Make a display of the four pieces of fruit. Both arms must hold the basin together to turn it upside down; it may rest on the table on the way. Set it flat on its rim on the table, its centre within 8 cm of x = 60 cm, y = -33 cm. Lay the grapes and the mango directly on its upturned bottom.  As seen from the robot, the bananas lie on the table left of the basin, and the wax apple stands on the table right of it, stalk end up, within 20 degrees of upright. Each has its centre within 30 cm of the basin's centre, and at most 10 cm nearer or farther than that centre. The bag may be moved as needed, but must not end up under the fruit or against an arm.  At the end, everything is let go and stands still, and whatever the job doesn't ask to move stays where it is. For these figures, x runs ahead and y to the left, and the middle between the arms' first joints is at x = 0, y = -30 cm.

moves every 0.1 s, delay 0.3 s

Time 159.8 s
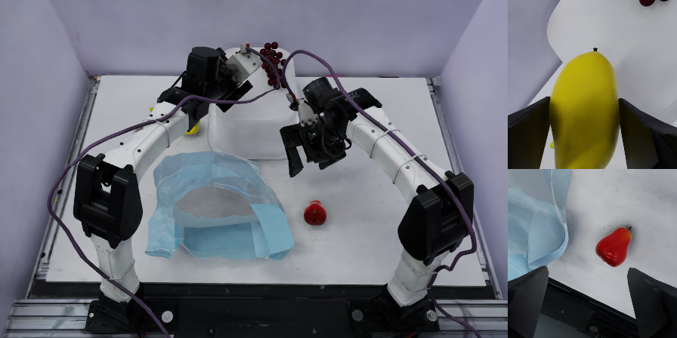C559 R527702371472595516591521536081 L481685428536546581565550442061

R522524485476518486500 L512492514506499499490
R521525484477518486500 L503486507505499499490
R520522484479516487500 L501480506506499498490
R518517486482514488500 L501480505506499498490
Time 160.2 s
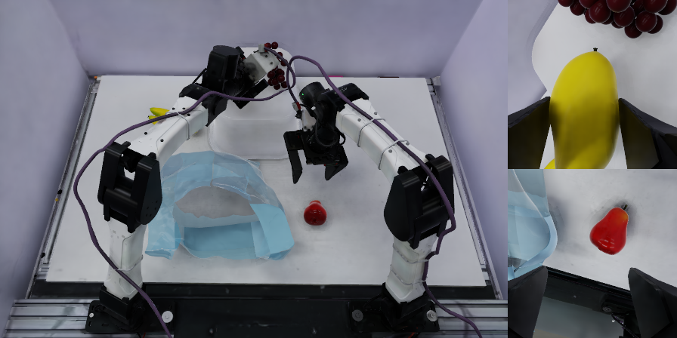C559 R531710369483599500597517519081 L490691435539546580563550440061

R515512487485511490500 L501482505506499498490
R514508489487510491500 L501483505505499498490
R513505489489508492500 L501486503504500499490
R512504490489507493500 L501489501
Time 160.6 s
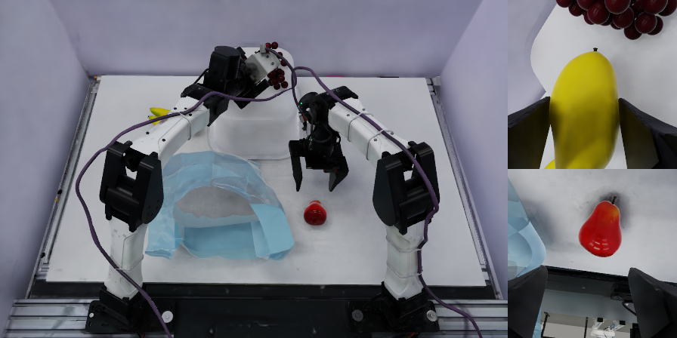C559 R535719367491598484599510504081 L490691436538545580563551441061

R512503490490507493500 L500495500
R512503490490506493500 L500499498
R512502489490506493500
R511501489490505493500
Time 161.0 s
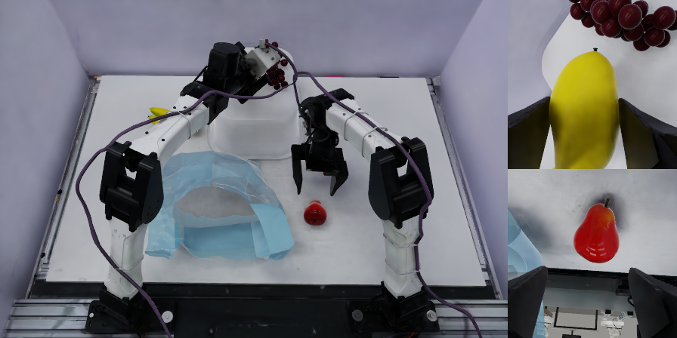C559 R536723367493597478600506497081 L490687438539542582564552444061

R511498490492504494500
R510495490493504495500
R510493490494503495500
R510493490494503495500
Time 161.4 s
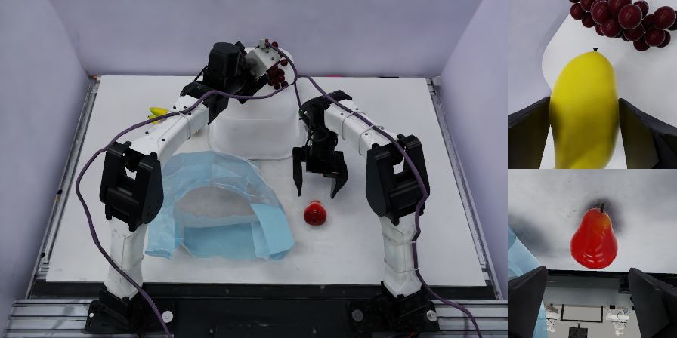C559 R536726366495597474600504494081 L490687438539541582564552444061

R510493490494503495500
R510493490494502495500
R509493491495502496500
R506494492496501497500
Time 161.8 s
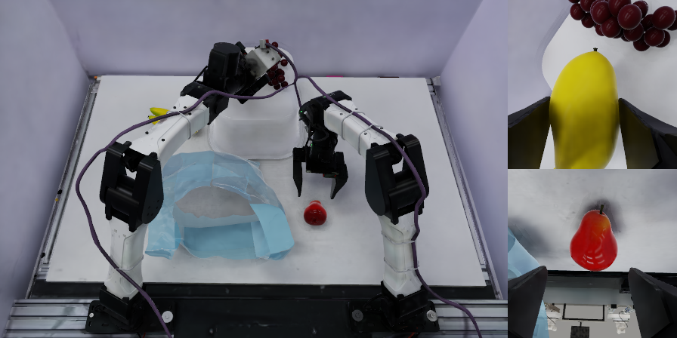C559 R537727366495596474600503493081 L491687437539541582564552444061

R504496494496501498500
R502498496
hold
hold
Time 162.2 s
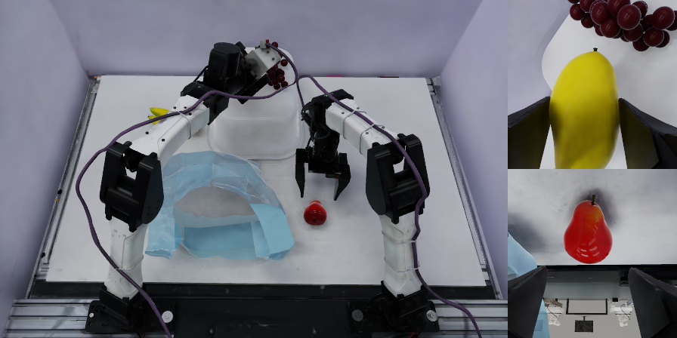C559 R538725364497595470600501491081 L491687437539541582564552444061

hold
hold
L499502499
L499503500
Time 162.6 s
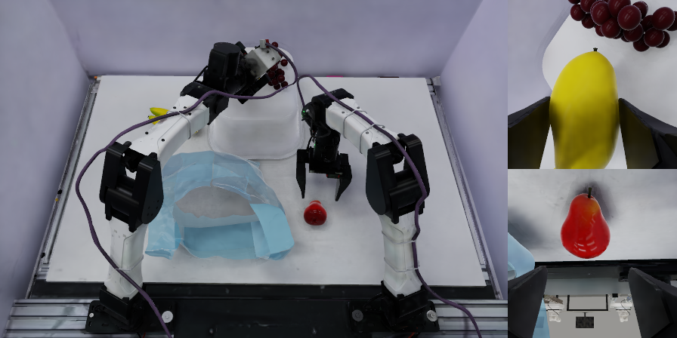C559 R539724364497595468600500490081 L491687437539541582564552444061

L499504500
L500503500
L500503500
L500502500
L500502500
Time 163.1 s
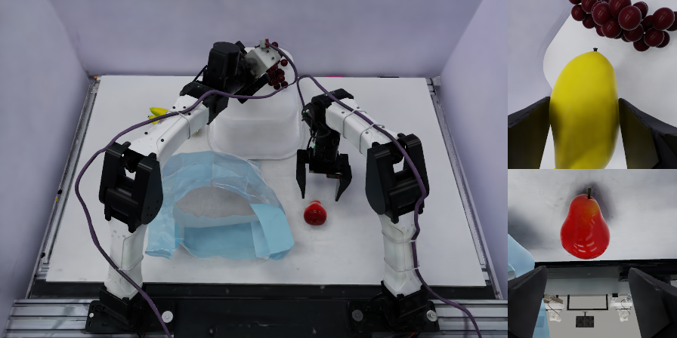C559 R539725364497595468600499490081 L490686437539541582564552444061

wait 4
R497511496 L503511505
R494522492 L505521510
R493530488 L506528512
R491531489 L508535515
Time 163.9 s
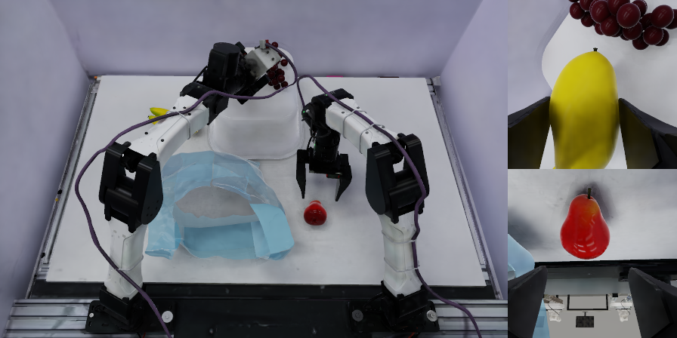C559 R539725364497595468600499490081 L490687437539542582564552443061

R489526493504501501500 L507540513
R489521496504500501500 L506542511
R491512500504500502500 L504534508
R492505502504500502500 L504523508
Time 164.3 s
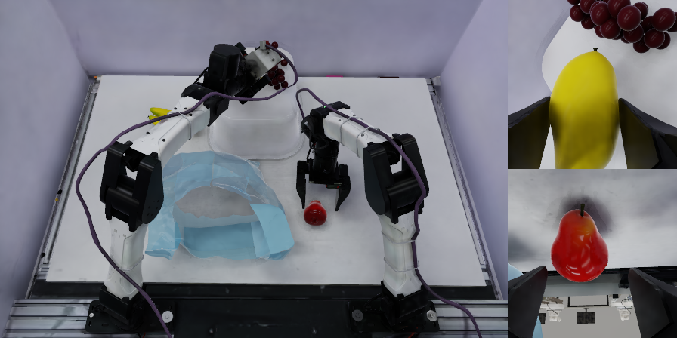C559 R539733360499594466599497490081 L491689438539540583564553444061

R494501501503500501460 L504516508
R495500499501500501460 L504516508
R495498498501500501460 L504518507
R495498497501500501460 L503518506
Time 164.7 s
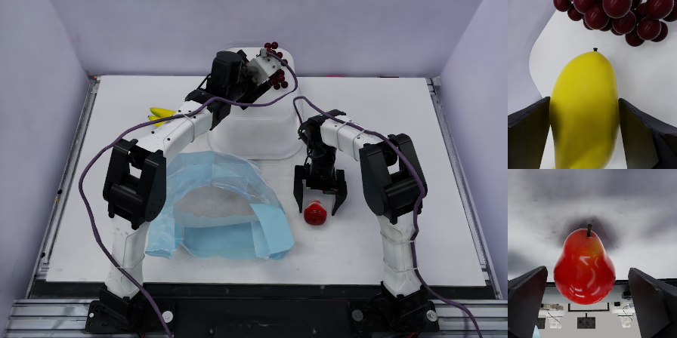C559 R538738360498595468599498489076 L491694439539541582564552444061

R496498497501500501460 L502513504
R496498498501500501460 L501510501
R497497499 L500508499497500501514
R497497499 L499506498497500501510
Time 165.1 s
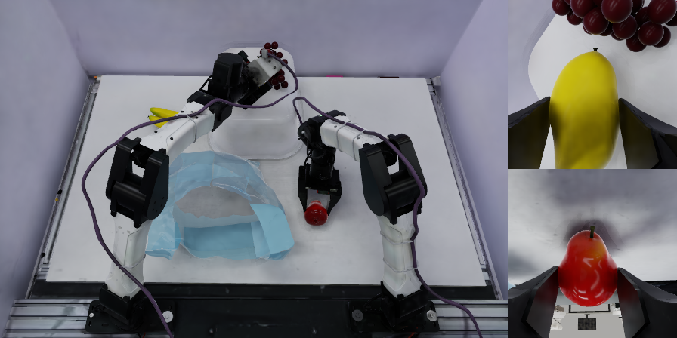C559 R538738360498595468599498489057 L492696441539539583564553445061

R498487503508499501490 L499504498497500501519
R499476505516498502490 L499498498498499500509
R503476519523497502490 L499495497498500500511
R507480533527497502490 L499496497497500500506
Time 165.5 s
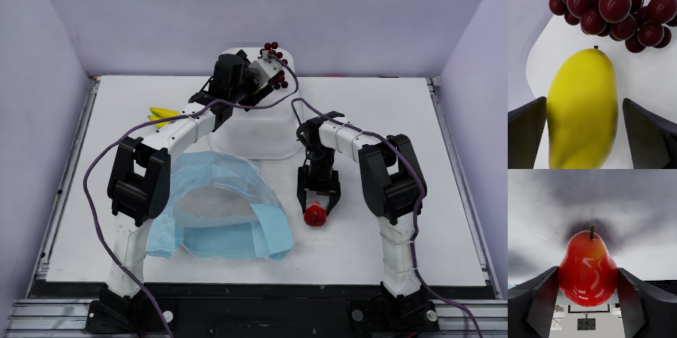C559 R537738359498595469599498489057 L492697441539540583564553445071

R511492547529498501490 L499496497
R515503552528497499490 L499497497
R518505555528497499490 L499497497
R519501559530496499490 L500497497
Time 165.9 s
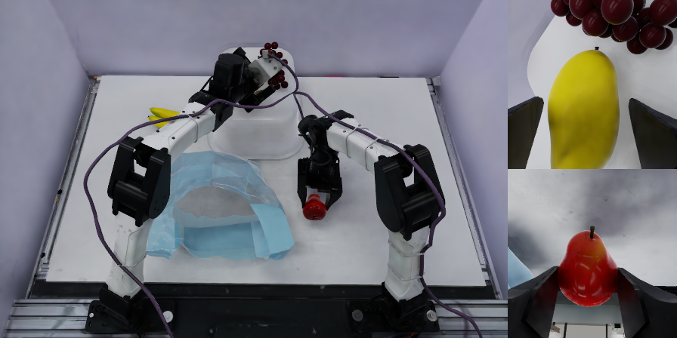C559 R536731362494599488600505492057 L492696441539539583564553445083

R518497562532496500490 L500497497
R517495564533495500490 L500497497
R516494565534495500490 L500497498
R516494567534496500490 L500497499
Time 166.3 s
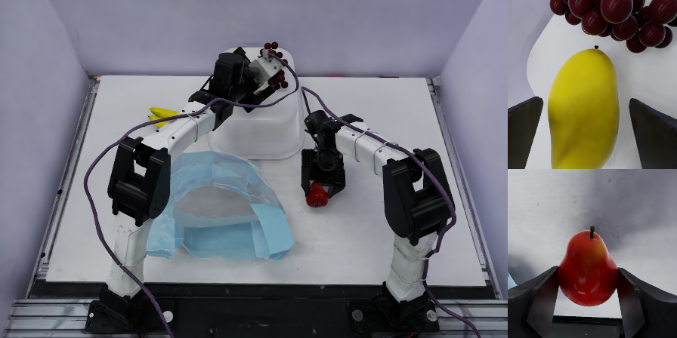C559 R539733372494599509600506494057 L492697441539541583564553444083

R516493567535496499490 L500497499
R515490569535496499490 L500497500
R515487570536496499490 L500497500
R516484572537497500490 L500497500
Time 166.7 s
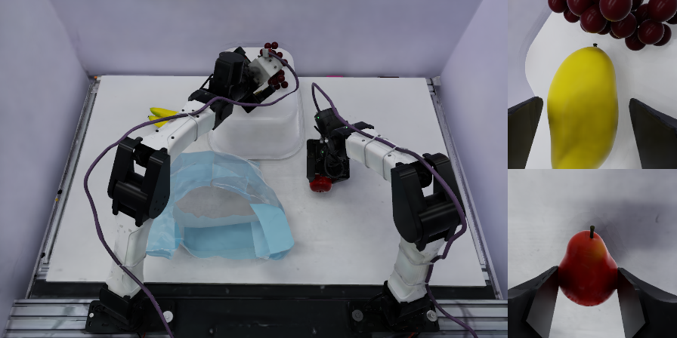C559 R543734384492594533600509500057 L492697441538542582564552444083

R518486572537497499490 L500497500
R518486570537498499490 L500497500
R517486570537497499490 L500497500
R516489569536497499490 L500497500
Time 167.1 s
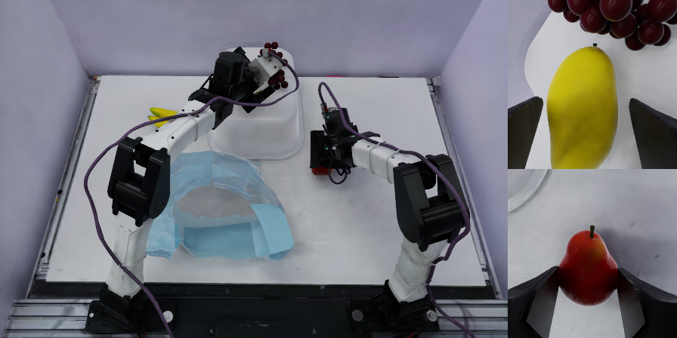C559 R546735398488582556599510506057 L492697441538542582564552444083

R516488568536497499490 L500497500
R517487566536497499490 L500497500
R517487563536497500490 L500497500
R517487560536497500490 L500497500
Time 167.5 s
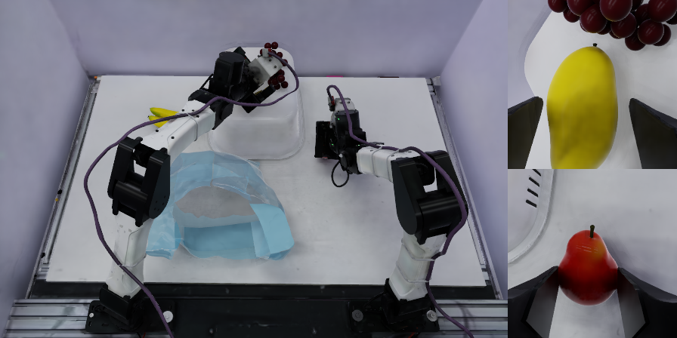C559 R549734413486564576599509511057 L492697441538542582564552444083

R517486558535497499490 L500497500
R517485555534498499490 L500497500
R515485544527499498490 L500497500
R515486538525499498490 L500497500
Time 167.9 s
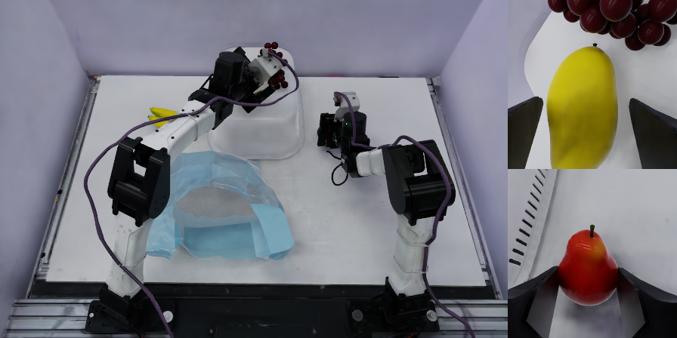C559 R552734428483540590598508516057 L492697441538542582564552444083

R515487533522499498490 L500497500
R515487533522499498490 L500497500
R514487528519500498490 L500497500
R513491520515501498490 L500497500
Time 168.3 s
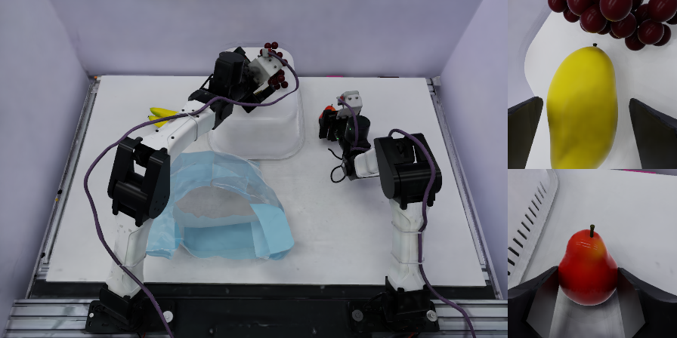C559 R554734438480520596598505519057 L492697441538542582564552444083

R511494514511501498490 L500497500
R510497512509501498490 L500497500
R511499511508501498490 L500497500
R511500510507502498490 L500497500
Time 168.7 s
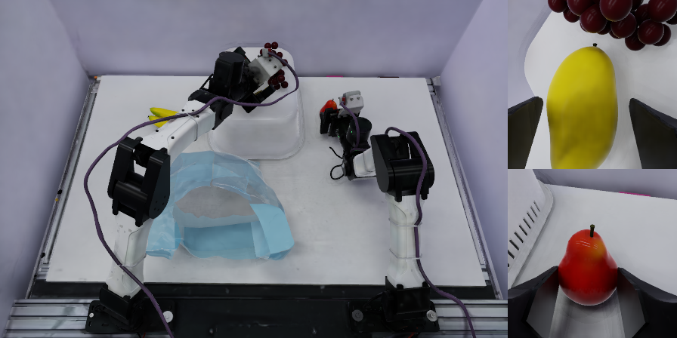C559 R555735444479509597598503521057 L492697441538542582564552444083

R511503509506502497490 L500497500
R511505508505502497490 L500498500
R512505508504502497490 L500498500
R511505507504502497490 L500498500
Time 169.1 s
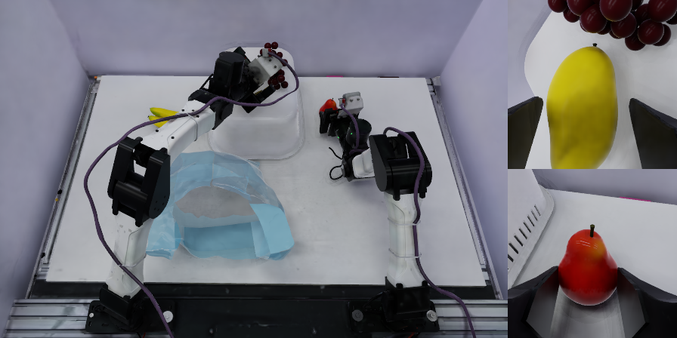C559 R555735445478506597598503522057 L492697441538542582564552444083

R511505507503502497490 L500498500
R511505507503502497490 L500498500
R512505507502502497490 L500498500
R512505506502502497490 L500498500
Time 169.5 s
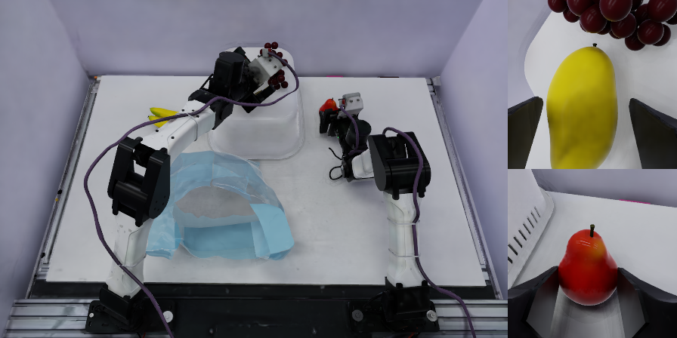C559 R555735445478504597598503522057 L492697441538542582564552443083

R511505505502502498490 L500498500
R509505503 L499498500
R507505501 L499498500
R505505500
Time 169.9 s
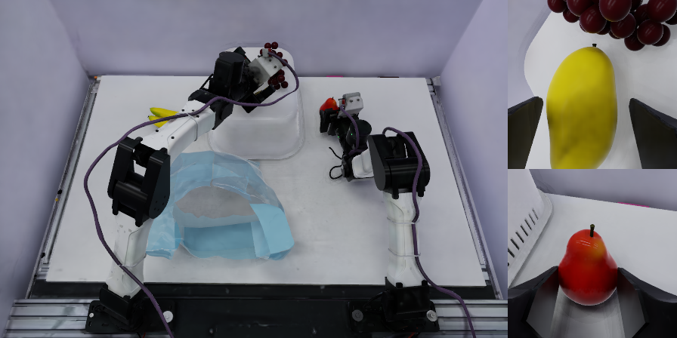C559 R556735446478502597598501522057 L492697441538542582564552443083

R504505499 L500498500
R503505499
R502505499
R502505499
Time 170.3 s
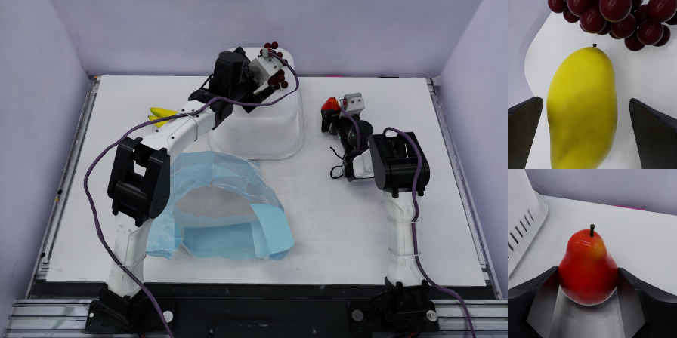C559 R557735447478501598598500522057 L492696441539542582564552443083

R502505499
R502505499
R501504499
R501504499
R502504499
R501504499
R501504499
R501504499
R501504499
R501504499
R501504499
R501504498498500500530 L495491490
R501504498498500500530 L490482479
R501504497498500500528 L484475470
R496491500503498500500 L481472467499499499500
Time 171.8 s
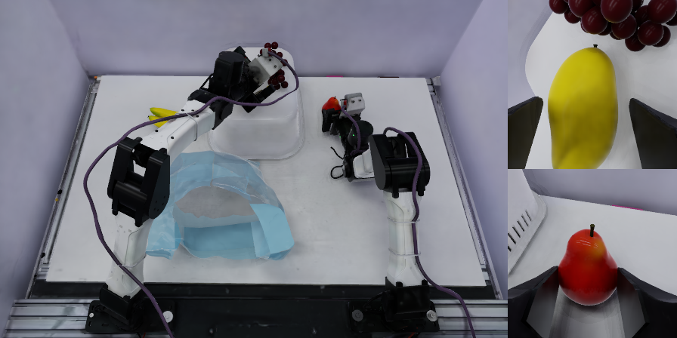C559 R557735447479501598598500521057 L492696440539542582564552444083

R495480488505497501500 L476478469496497497500
R498477474506497501500 L473491470492495495500
R500468463502497500500 L471504472488494494500
R500458462499497500500 L468509475486493493500
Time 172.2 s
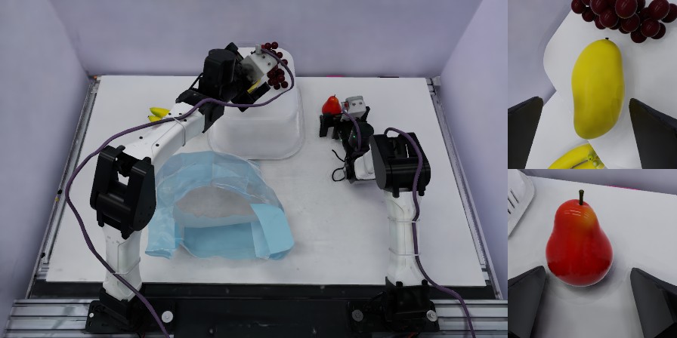C559 R560740445481507598598500519086 L488684433539538584565553446083

R498458473499496499500 L474513481487494495500
R496448479498496499500 L477513482488495495500
R495439482497496499500 L480513481488496495500
R496431478495496498500 L478513480488496495500
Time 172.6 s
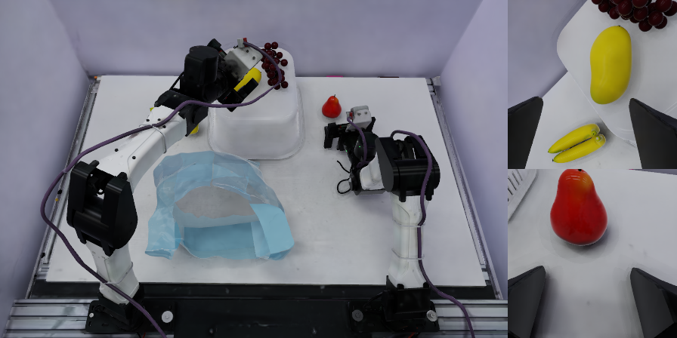C559 R563740433483514597598500517086 L480676425538538585571546447083

R494435488500495498500 L483514485490497496500
R493451495504495499500 L479510482489496495500
R491474500504495500500 L476508479488495493500
R490485501504495500500 L480513482488496495500
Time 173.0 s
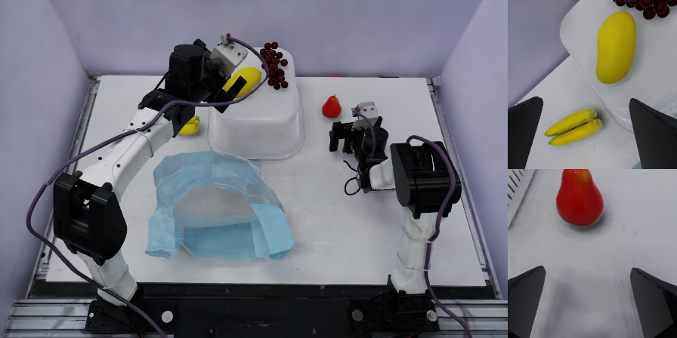C559 R565731425484526595599501517086 L474673420537540584576540448083

R489479504507495500500 L478510481488496494500
R489475506509495501500 L481511482489496495500
R490474506509496501500 L481515482487496495500
R492475507509496501500 L486517487489497497500
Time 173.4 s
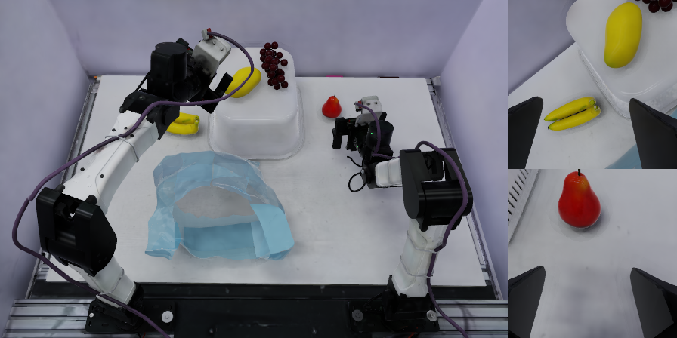C559 R565728423484530594599501517086 L468668415536541584580533450083

R493476506508497501500 L488517489489498497500
R494478505507498501500 L490518490490498497500
R496482504505499501500 L489517491490498497500
R497488503504499500500 L490514492491498497500
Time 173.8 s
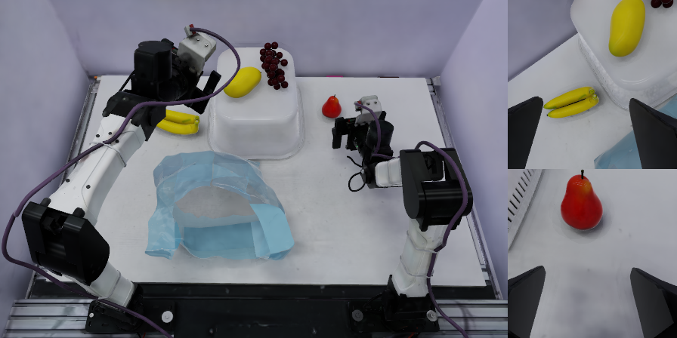C559 R565726423482529594598500518086 L463665410535542584583528452083

R498496502 L491514492492498497500
R498501501 L492514493492498498500
R499503501 L492514494492498498500
R499503500 L492514494492498498500
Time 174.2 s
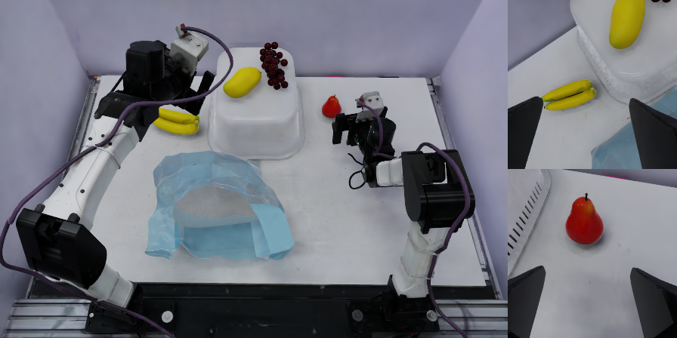C559 R564721424481523595598500520086 L460664408535544583584524452083

R500503501 L494515496493499498500
R500503501 L496515498494499499500
R500503501 L498515500494499499500
R500504500 L498516501494499500500
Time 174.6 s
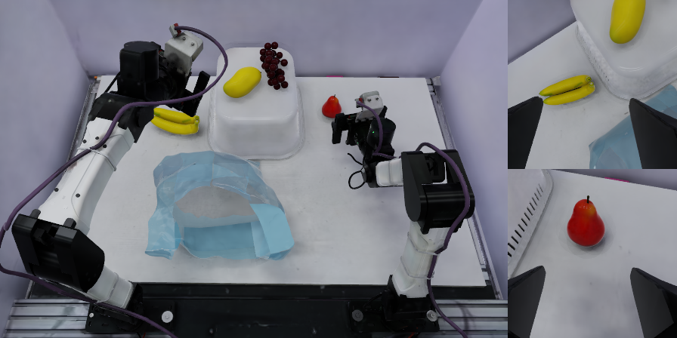C559 R563721424480522596598499520086 L458664406534545582585521453083

R500504499 L499517501494499500500
R501505499 L499517501494500500500
R501505499 L499515502495500500500
R501505499 L499514502495500500500
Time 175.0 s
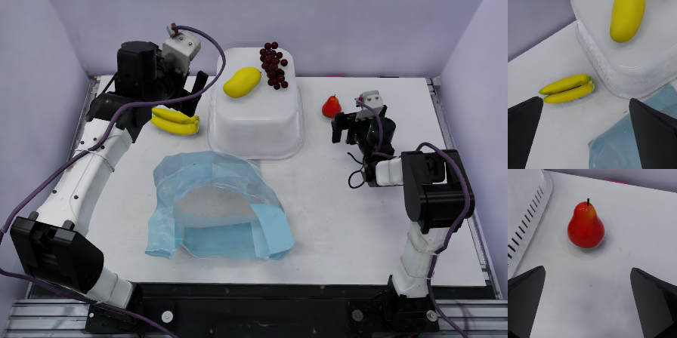C559 R563720425480522596598499520086 L458663405535545582586520453083

R501505499 L500513503496500500500
R501505499 L501512503497500500500
R501505499 L501508503
R501505499 L500504501
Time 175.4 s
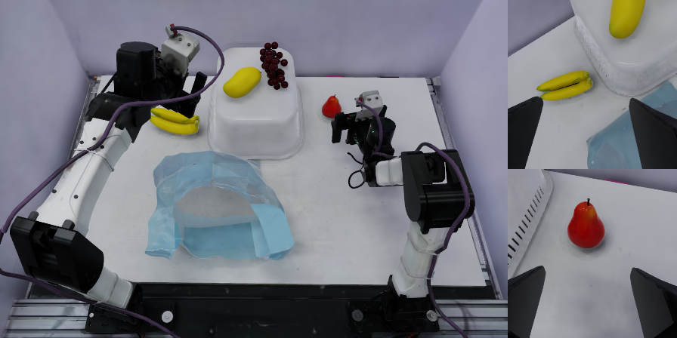C559 R563720425480522596598499520086 L457665405535547581586519453083

R501504499
R501503499
hold
L500498501
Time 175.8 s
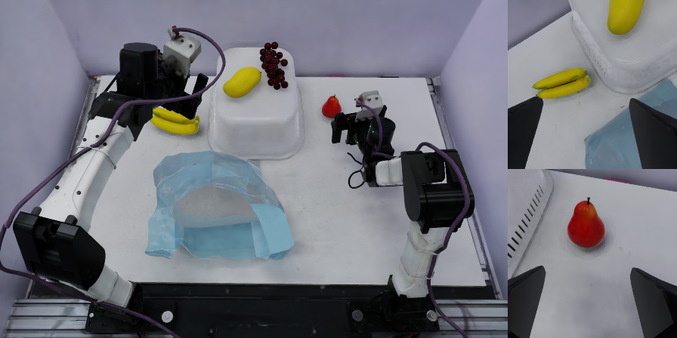C559 R563721425480522596598499520086 L458667405535549580586518452083

L500497501
L500497501
L500497501
L500497501
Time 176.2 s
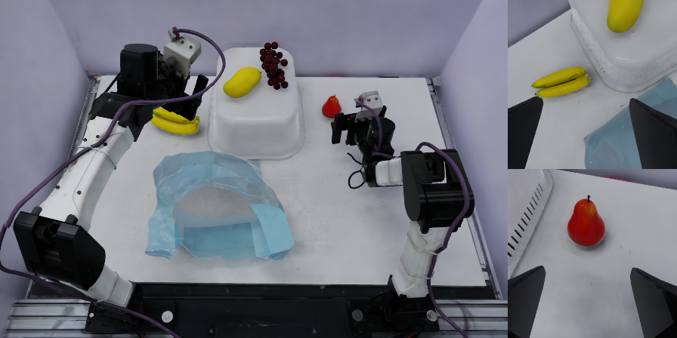C559 R563721425480523595598499520086 L457668405534550580586517452083

L500497501
L500497501
L500497501
L500497501
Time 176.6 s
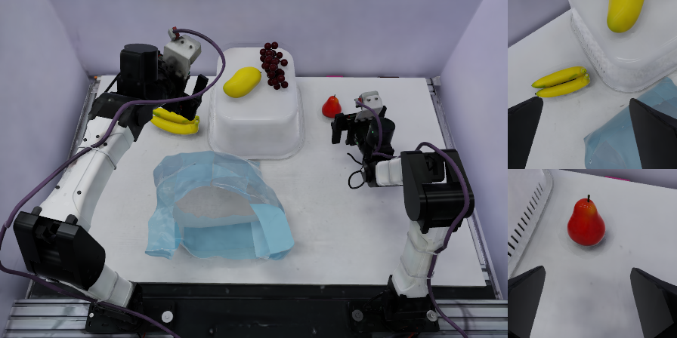C559 R563721425480523595598499520086 L457668405534550580586517452083

L500498500
hold
hold
hold
